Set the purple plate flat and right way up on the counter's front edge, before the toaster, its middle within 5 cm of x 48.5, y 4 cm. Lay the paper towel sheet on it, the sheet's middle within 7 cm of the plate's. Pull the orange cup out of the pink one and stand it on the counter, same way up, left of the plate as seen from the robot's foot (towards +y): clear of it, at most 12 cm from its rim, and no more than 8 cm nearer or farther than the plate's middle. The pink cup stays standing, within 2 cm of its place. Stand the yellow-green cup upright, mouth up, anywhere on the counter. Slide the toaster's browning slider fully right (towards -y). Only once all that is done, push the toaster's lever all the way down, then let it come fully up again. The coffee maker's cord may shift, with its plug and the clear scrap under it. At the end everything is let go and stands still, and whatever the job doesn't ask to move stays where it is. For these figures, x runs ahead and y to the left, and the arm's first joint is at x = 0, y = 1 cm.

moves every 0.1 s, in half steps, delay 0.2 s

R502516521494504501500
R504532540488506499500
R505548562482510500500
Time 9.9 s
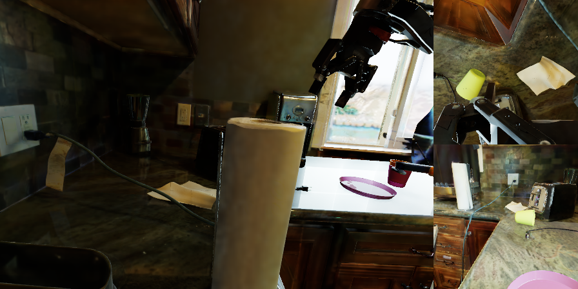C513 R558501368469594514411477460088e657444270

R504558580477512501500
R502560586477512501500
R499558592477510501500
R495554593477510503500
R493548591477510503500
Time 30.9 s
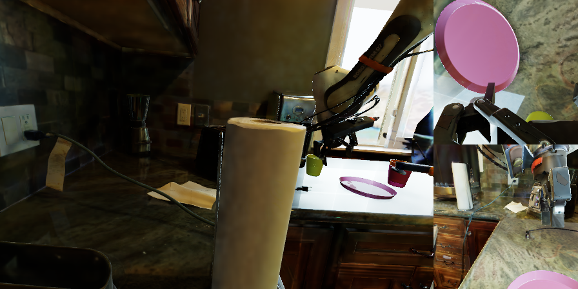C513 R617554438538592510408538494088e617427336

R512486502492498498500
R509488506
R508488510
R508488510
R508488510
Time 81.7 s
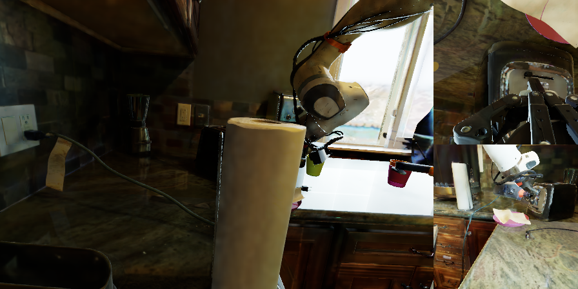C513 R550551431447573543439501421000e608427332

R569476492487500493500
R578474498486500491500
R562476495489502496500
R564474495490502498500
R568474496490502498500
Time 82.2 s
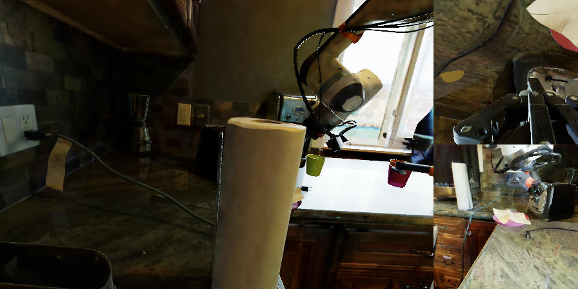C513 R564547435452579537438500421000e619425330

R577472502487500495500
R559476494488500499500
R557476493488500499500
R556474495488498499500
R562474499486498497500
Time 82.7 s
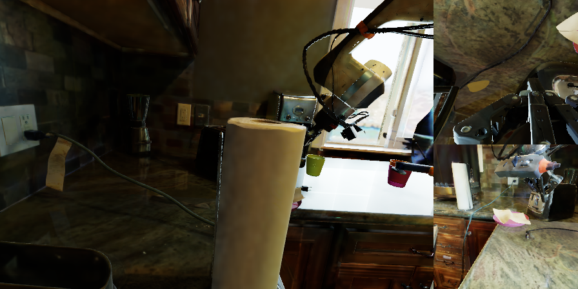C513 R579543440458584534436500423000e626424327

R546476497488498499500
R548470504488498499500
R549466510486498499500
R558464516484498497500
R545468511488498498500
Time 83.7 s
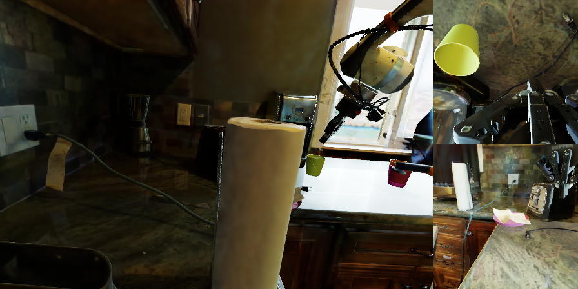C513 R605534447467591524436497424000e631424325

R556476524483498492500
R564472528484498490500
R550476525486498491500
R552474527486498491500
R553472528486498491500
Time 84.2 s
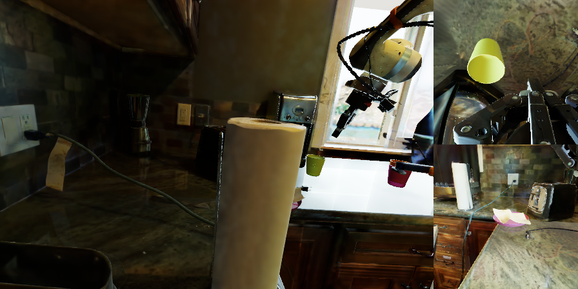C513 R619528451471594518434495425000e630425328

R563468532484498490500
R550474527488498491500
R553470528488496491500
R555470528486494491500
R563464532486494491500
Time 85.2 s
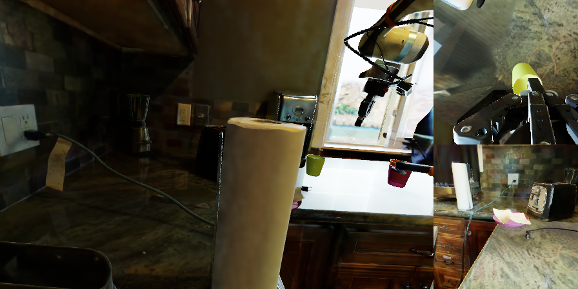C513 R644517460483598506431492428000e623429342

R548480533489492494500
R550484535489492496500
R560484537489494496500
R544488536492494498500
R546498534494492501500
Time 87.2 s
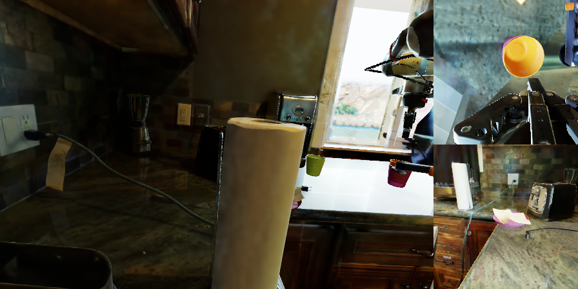C513 R698528463495599489429489430000e632450373

R501520533509492506500
R497516532509492506500
R495514534509492506500
R493512533509492506500
R493512533509492506500
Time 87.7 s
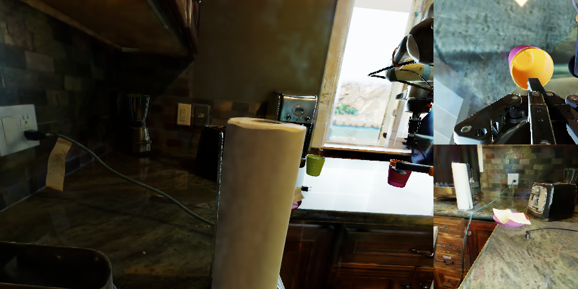C513 R703532462495599489429489430000e635452375

R493514533509492506500
R489510534509492506500
R485506534511492506500
R480504535511492506500
R478500534511492506500
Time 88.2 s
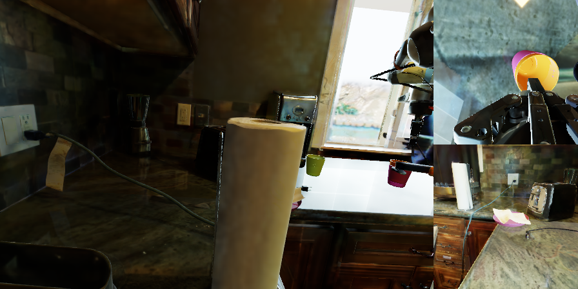C513 R705534462495599488429489430000e636453375

R477500534509494506500
R477500534509494506500
R482500527507494504500
R490502518505496503500
R496502507
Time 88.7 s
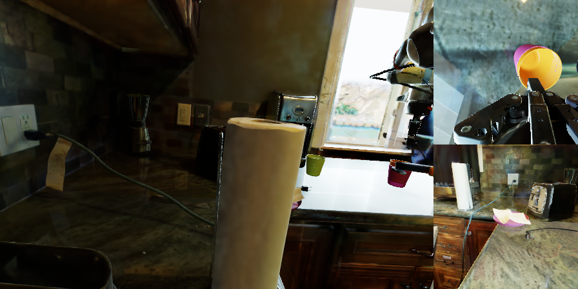C513 R703534465494599492431490428000e636454376

hold
hold
hold
hold
hold
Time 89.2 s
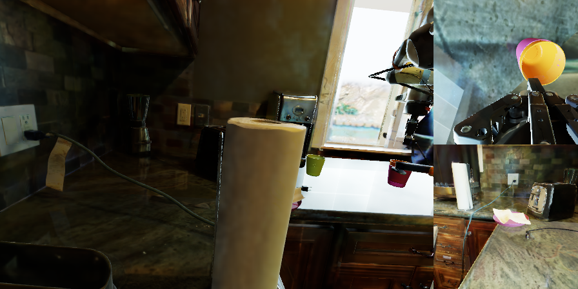C513 R703534466493599493432490427000e636454376

hold
R500522500498500500531
R500546498498500500531
R501568496498500500529
R500578492500500500520
R498576489500500500511
R495558487
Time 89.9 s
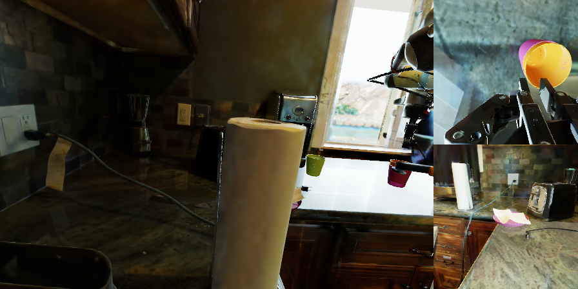C513 R703541467494600492432490427029e636456377

R493544486
R490532488
R490526488
R490524488
R490524488
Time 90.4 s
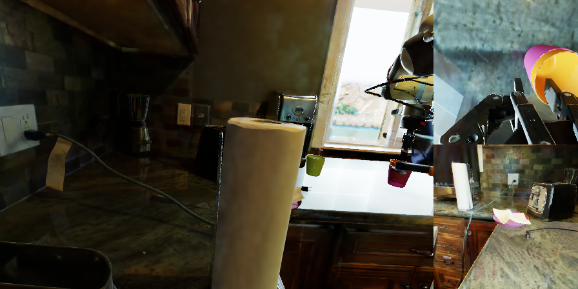C513 R704550467494600492432490427031e636458379

R490524488
R490524488
R490522488
R492516488
R492510488
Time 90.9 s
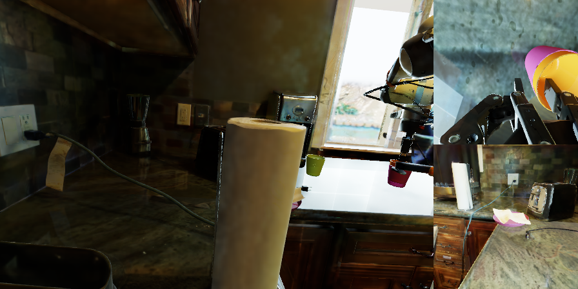C513 R703553466494600492432490427031e636459379

R492506488
R492504488
R492504488
R492504488
R492502490
R489498492
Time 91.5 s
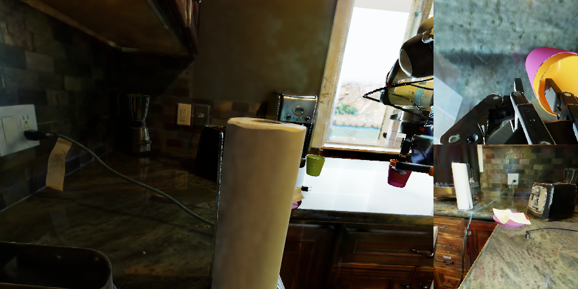C513 R703555466494600492432490427031e635459379

R491494494
R491492496
R493492496
R496494497
hold
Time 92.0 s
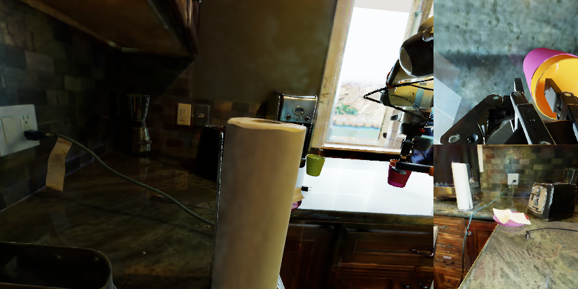C513 R702555465493599493432490427031e635458379

hold
R504502501
R504502501
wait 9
R504502501498500500469
R504502501498500500469
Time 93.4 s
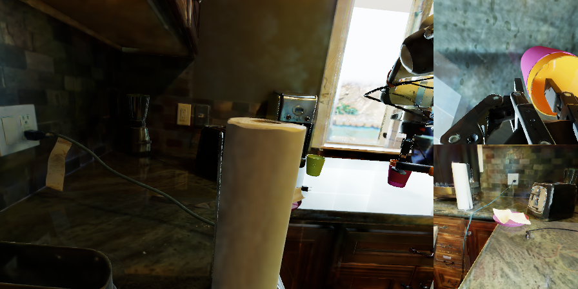C513 R702554465493599493432490427031e635457378

R504502501498500500472
R504502501498500500481
R504500501498500500490
R504500501
hold
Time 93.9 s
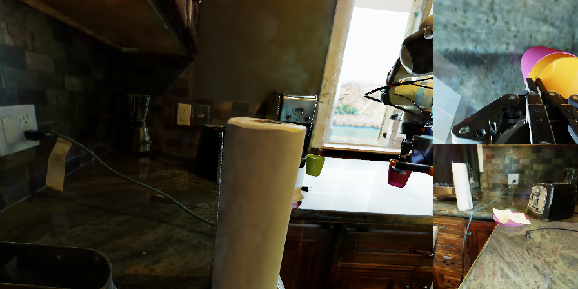C513 R702555465493599493432490427004e635457379

hold
hold
hold
R496502497
R496502497
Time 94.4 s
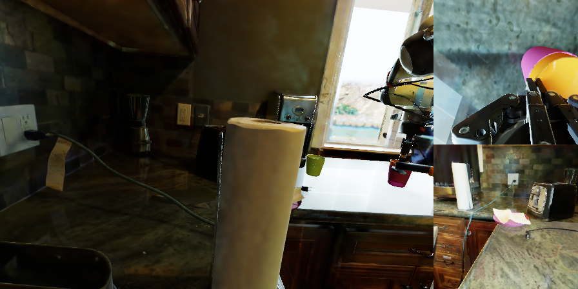C513 R703555465493600493432490427004e635458379

R496492497
R496484497
R496452499
R496422501
R496378501
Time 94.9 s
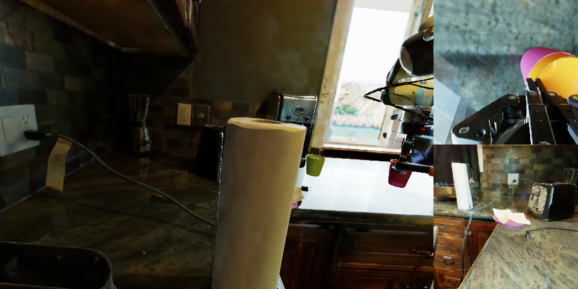C513 R703554465493599491433489427004e636457378

R494346501
R490372498
R490412498505504503496
R489458496
R489486494
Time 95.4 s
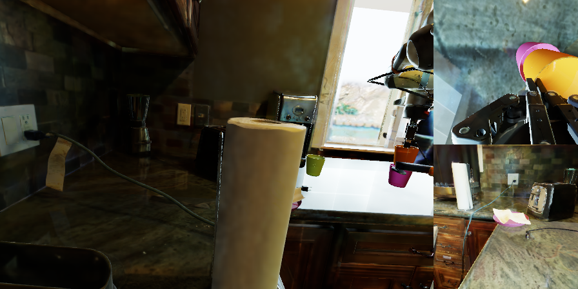C513 R703534466494599492433490427004e637454376

R489496496
R489496496
R489496496
R489496496
R489496496
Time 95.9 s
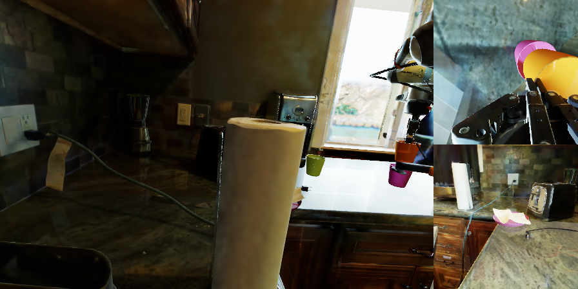C513 R703533465494599492432490427004e637453375

R491496496
R492494498
R496494499
hold
hold
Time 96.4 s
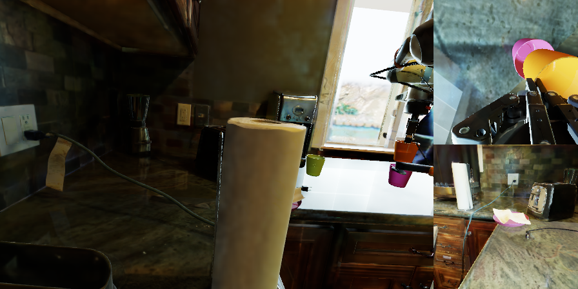C513 R702533465493599492432489428004e637452374

R504502501
R504504503
R504504503
R503502505
R503502505
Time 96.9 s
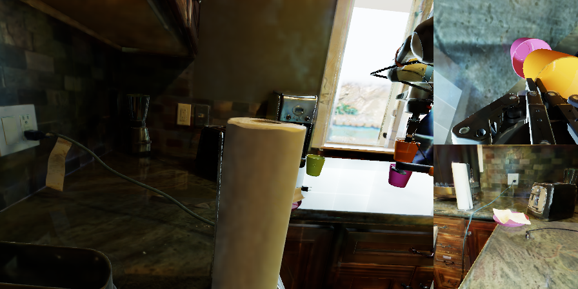C513 R702532464492599492432489428004e636452374

R503502505
R503502505
R504502503
R504502503
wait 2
R490502527500494500496
R477500552500488500496
R466500577500480500496
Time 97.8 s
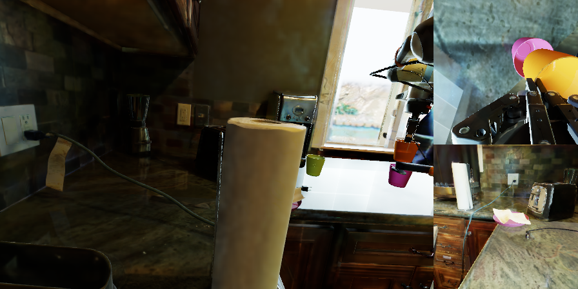C513 R702532465493599493432490428004e636453375

R462500592498476500496
R462502594496476499496
R477504571494480501496
R471506561494480501496
R459506557494480501496
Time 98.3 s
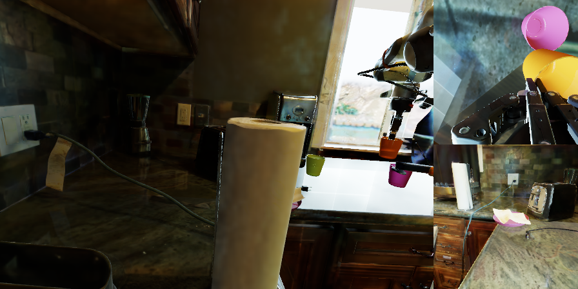C513 R693532479494600494441492420004e637458379

R445504560496476501496
R453502547496480501496
R445502527496482501496
R437504509496484501496
R421504496494484501496
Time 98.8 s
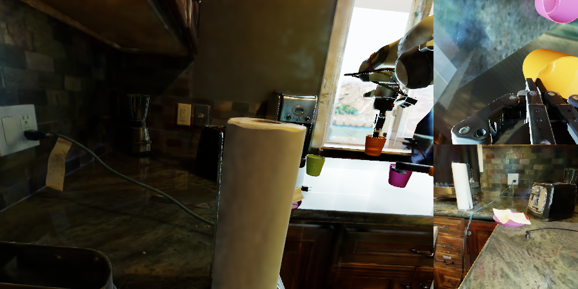C513 R683532489495600494449492414004e637466384

R434502492494486501496
R430500473496488501496
R431498457498490502496
R424498441498492502496
R437496442497494504496
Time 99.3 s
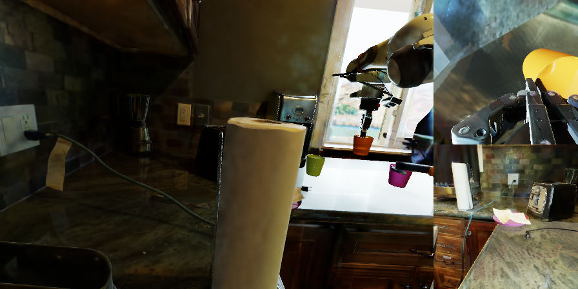C513 R670534490497600492455491411004e631464383

R432496433497496504496
R434496425
R429498418
R443496429
R438496428
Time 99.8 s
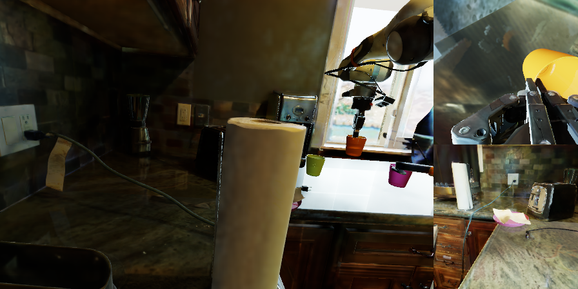C513 R657534483497600491458491410004e623453376

R438496426498500502496
R431498422
R447496434
R443494433
R441494432
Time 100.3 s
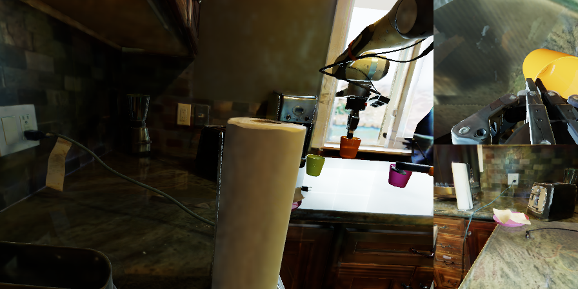C513 R644534473496599490459489409004e618443366

R436494427502500500496
R448492438
R444492435
R440492434
R433492429
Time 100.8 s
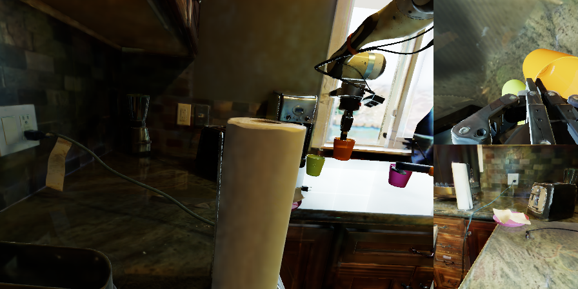C513 R633535464497599490460490409004e616436356

R447492442
R445490439
R445490439
R438492434500502502496
R452492445
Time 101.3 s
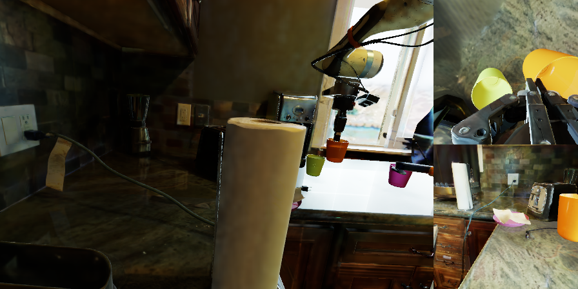C513 R620535455496599490460490409004e617431348

R448490444
R448490444
R439492438502502498496
R452492447
R450490447
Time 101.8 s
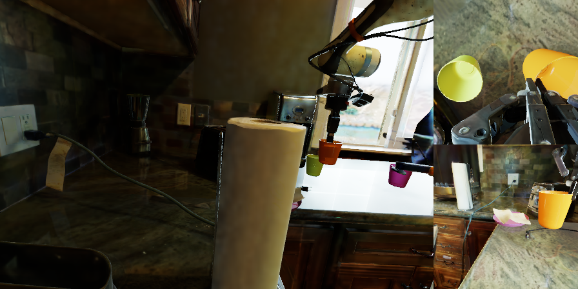C513 R608535446496599489461489409004e618428340

R448490444
R443492439502502500496
R457492450
R453492449
R451492449
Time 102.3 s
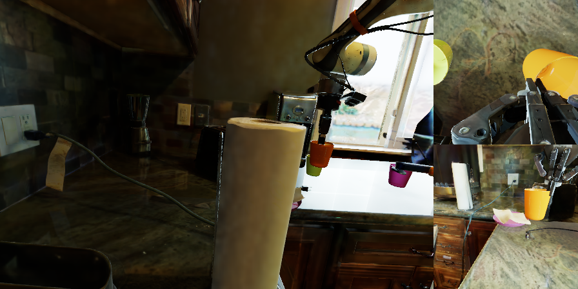C513 R595535436496599490462489408004e620426334

R443492443
R457492454
R453490451
R451492451502502500496
R444492445
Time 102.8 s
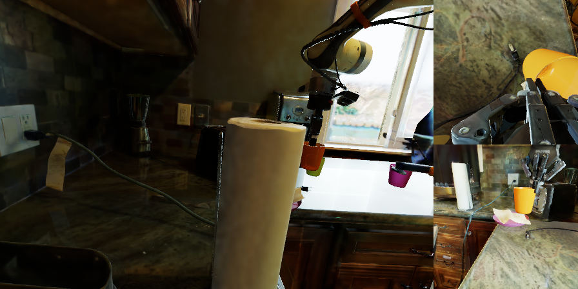C513 R584536427496599490463489408004e621425328

R458492456
R454492456
R453492453
R443492449
R456492458
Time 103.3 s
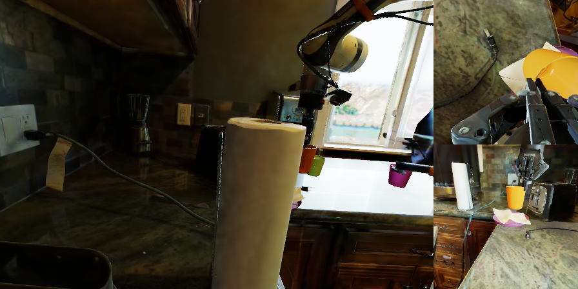C513 R572536418496599490463489408004e622424325

R452494457500502500496
R450494455
R441494451
R451494459
R447494458500502502496
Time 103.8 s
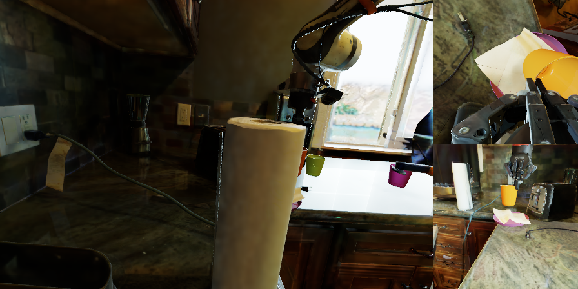C513 R560536409497599490465490407004e622424322

R444496457
R435498452500502502496
R447496460
R441500461499502504496
R437502460497500504496
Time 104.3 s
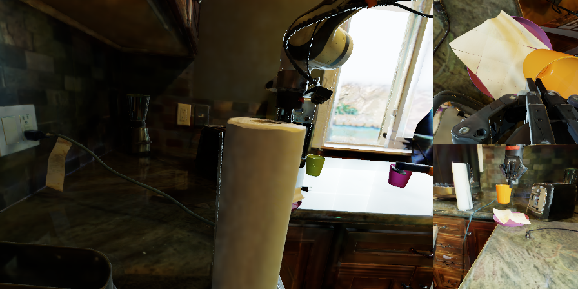C513 R549536400498600491467491406004e620424321

R427506456
R440506467
R433512468495500503496
R429514471495498503496
R417516468495498503496
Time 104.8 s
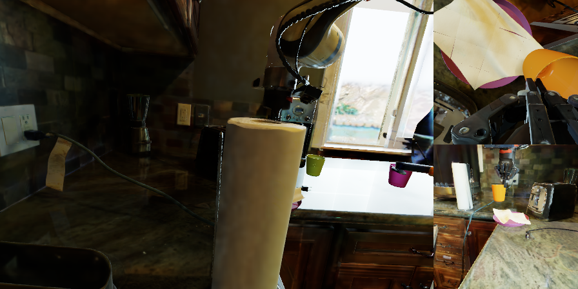C513 R538537392498600492470492405004e618424321

R429512477
R423514478494498501496
R419516477494498501496
R409518475494496501496
R426514482
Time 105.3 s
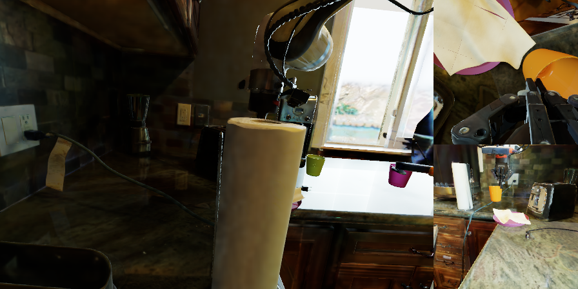C513 R526540384498600492475492403004e613424322

R437536489494500501496
R448550495494502501496
R459552500494504501496
R469554504494504501496
R476550507494506501496
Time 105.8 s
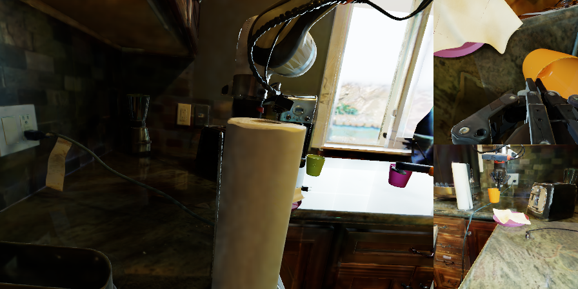C513 R517546379498600492479492402004e607426325

R480544510494506501496
R484538509496506501496
R486530507496506501496
R488524508495506503496
R491522506496506501496
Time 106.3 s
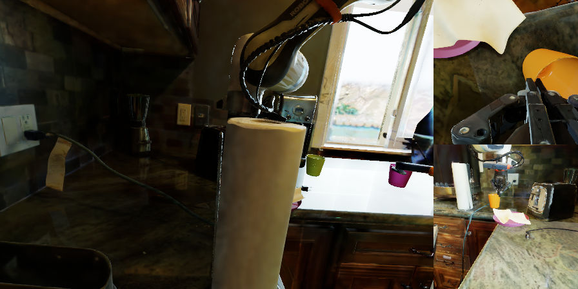C513 R515555380499600492479492403004e602428328

R491522504496506501496
R493524505494504501496
R493524505494504501496
R495518505496504501496
R493512505495504503496
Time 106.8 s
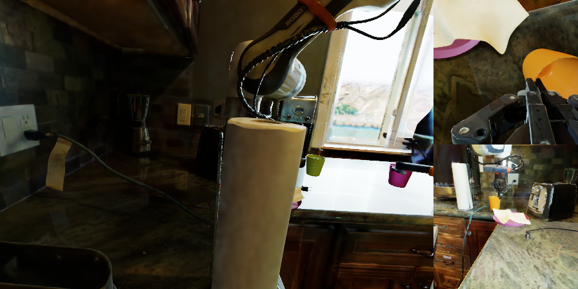C513 R515558380499600492479492403004e600429329

R495506505495504503496
R495506503496504501496
R497508504496504501496
R497506504496504501496
R497506504
